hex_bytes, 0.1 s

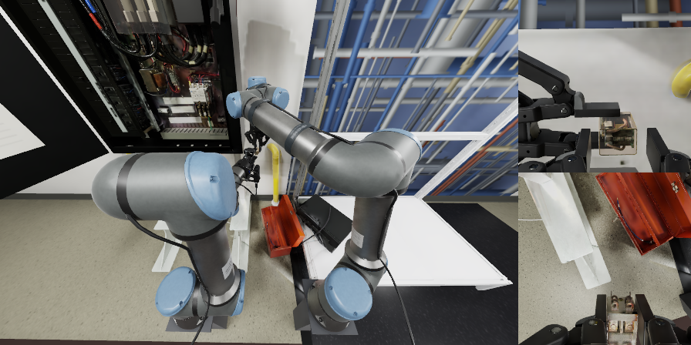R -9 403 674, 0 100 0, 94 0 -35, 22. L -24 412 642, 40 1 92, 0 100 -1, 42. Camera 1362, 0 64 76, 100 0 0

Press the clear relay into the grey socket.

800800800800800800E278067FC80F80080080083F
